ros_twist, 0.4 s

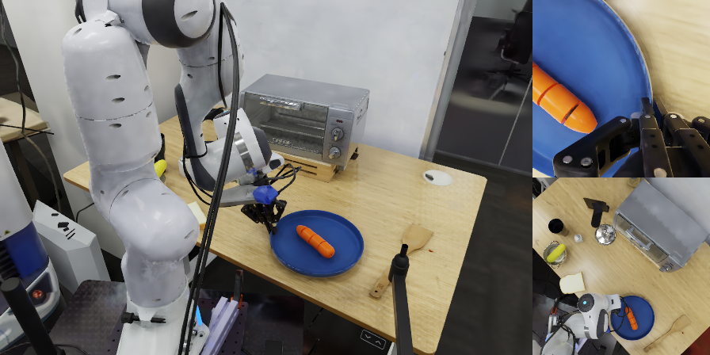R 296 -198 26, -9 -32 -94, 23 91 -33, 7. Camera -505 -272 736, 82 9 -56, 11 -99 0

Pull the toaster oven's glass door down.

twist: {linear: {x: -0.001, y: 0.000, z: 0.000}, angular: {x: 0.00, y: -0.01, z: 0.00}}
gripper: {position: 0.022}
